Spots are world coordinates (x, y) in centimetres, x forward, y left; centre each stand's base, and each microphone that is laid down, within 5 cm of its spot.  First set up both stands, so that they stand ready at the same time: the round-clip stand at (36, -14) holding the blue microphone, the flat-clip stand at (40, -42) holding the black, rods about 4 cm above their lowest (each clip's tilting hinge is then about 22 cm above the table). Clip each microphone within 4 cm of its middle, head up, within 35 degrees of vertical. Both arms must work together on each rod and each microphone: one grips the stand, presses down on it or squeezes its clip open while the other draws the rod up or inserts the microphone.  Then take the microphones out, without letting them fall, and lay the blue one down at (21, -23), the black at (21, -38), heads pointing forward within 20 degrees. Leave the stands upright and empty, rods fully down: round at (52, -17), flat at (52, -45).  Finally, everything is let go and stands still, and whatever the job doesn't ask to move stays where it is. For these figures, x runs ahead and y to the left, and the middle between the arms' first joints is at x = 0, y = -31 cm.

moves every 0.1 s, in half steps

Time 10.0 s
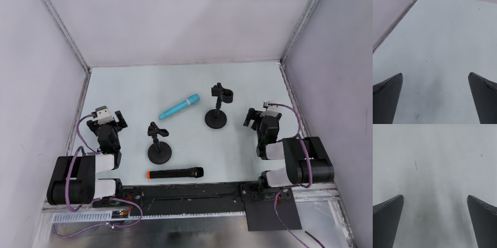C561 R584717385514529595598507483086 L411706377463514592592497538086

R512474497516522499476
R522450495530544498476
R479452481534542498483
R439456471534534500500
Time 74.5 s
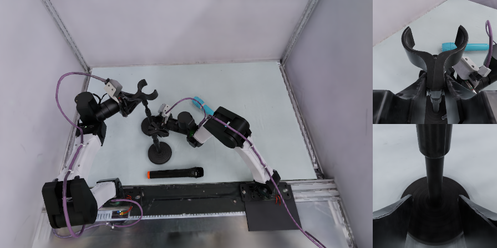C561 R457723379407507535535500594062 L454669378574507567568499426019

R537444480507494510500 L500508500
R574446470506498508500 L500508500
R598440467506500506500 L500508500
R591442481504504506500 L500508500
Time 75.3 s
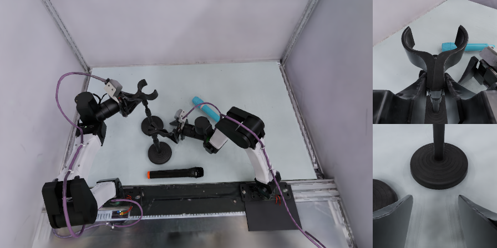C561 R476723371407512535535502594062 L454669378574507567568499426019

R498452508507500510500 L500508500
R498452508508500508500 L500508500
R498452508508502508500 L500508500
R498458508508502508500 L500508500
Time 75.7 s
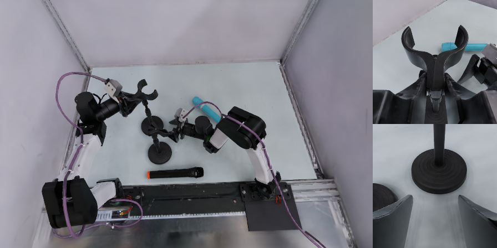C561 R476721371407510535535502594062 L454669378574507567568499426019

R500472508506502506500 L500508500
R502492506 L500508500
R502504504 L500510500
R502506502 L500510500
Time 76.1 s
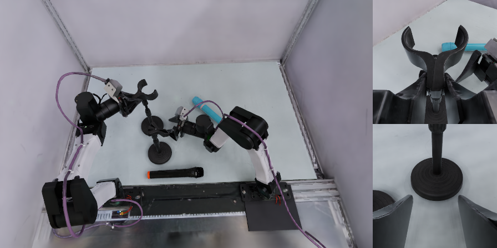C561 R476716372407506535535500594062 L454669377574507567568499426019

R500506500 L500508500
R500506500 L500508500
R500506500 L500508500
R500506500 L500508500
R500506500 L500510500
R500506500 L500510500
R500506500 L500508500
R500506500 L500508500
R518522497481500473500 L500508500
R536538496465502448500 L500508500
R554536511457506438500 L500510500
R561518529461510440500 L500510500
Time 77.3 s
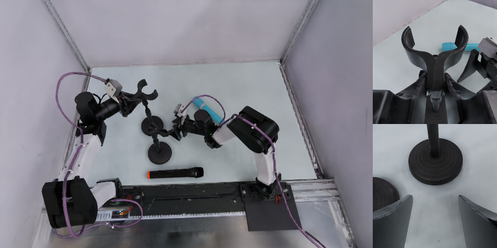C561 R480718373410526535538505592062 L454669377574507567568499426019

R566516540465512444500 L500510500
R574528534463514442500 L500508500
R583526524461514440500 L500508500
R585512520461514442500 L500508500
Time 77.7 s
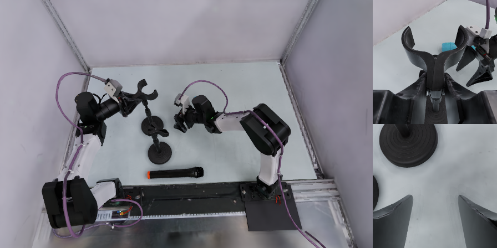C561 R489720381422552536547509588062 L454669377574507567568499426019

R591496519463514444500 L500508500
R597488515463516444500 L500508500
R606486510461516440500 L500508500
R610484504461516438500 L500510500
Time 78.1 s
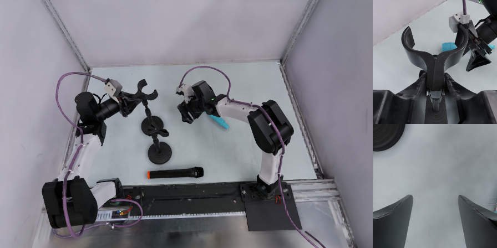C561 R500716388440572534557509582062 L454669377574507567568499426019

R614492498457514436500 L500508500
R623512490452514431500 L500510500
R627528487446514427500 L500508500
R627528487446512427500 L500508500
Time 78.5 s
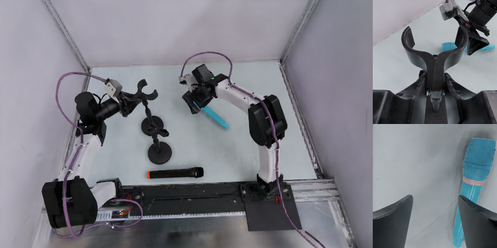C561 R511713393460587529565505576062 L454669377574507567568499426019

R606530506453510437500 L500508500
R587530525461508450500 L500510500
R565532523470506464500 L500510500
R547532515477504475500 L500510500
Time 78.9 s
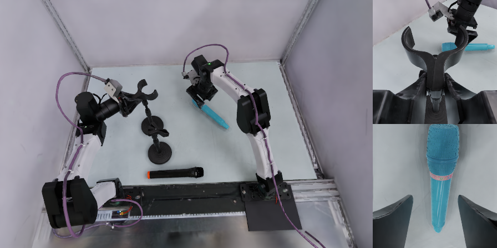C561 R521717403482597518571500570062 L454669377574507567568499426019

R537520490481500481500 L500508500
R523506481487498487500 L500508500
R515498481488498491500 L500508500
R513498481490498491500 L500508500
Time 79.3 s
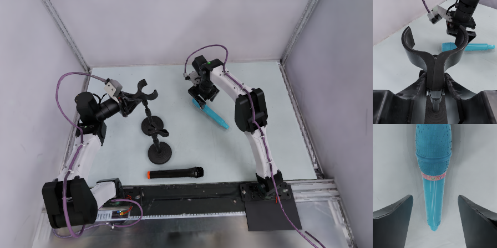C561 R523719404486598515572499570062 L454669377574507567568499426019

R513498483490498493500 L500508500
R511498483490498493500 L500508500
R509500484490498495500 L500510500
R509504486492498496500 L500508500
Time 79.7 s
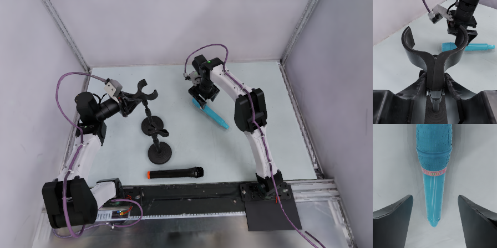C561 R524718403488598513571500570062 L454669377574507567568499426019

R507506488494498496500 L500508500
R504504492 L500510500
L500510500
L500510500
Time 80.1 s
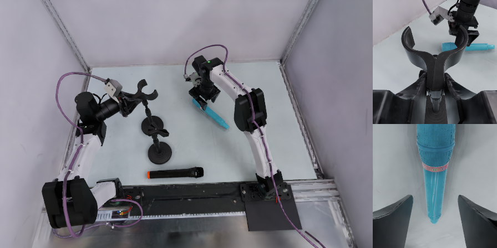C561 R525718401489599510571500571062 L454669377574507567568499426019

L500508500
L500508500
R489512515506502504500 L500508500
R482522529512504507500 L500508500
R483546523508504506500 L500510500
R489568509502504502500 L500510500
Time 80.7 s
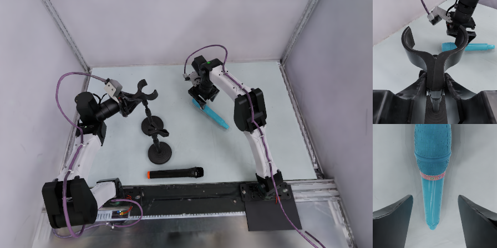C561 R524720404488598514571499571062 L454669377574507567568499426019

R494572498 L500508500
R494566496 L500508500
R494548500500504500500 L500508500
R492534504 L500508500
